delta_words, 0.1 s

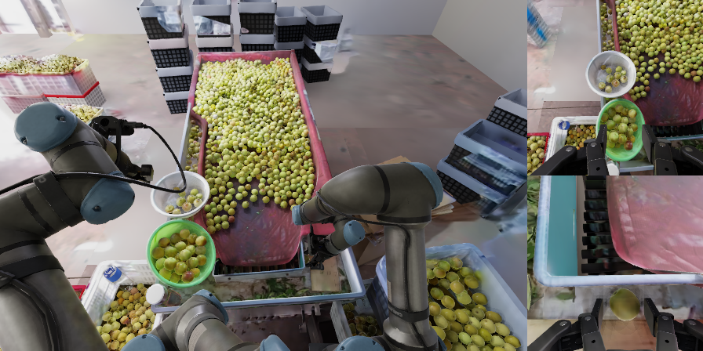R 215 1066 500, -42 90 10, 1 -10 99, 52. L -317 506 453, 1 88 48, 100 -1 0, 45. Camera 1083, 2 73 68, 100 -2 0

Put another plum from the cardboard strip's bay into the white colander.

R away 1 tipaway 0 close 16 L right 0 tipaway 0 close 1
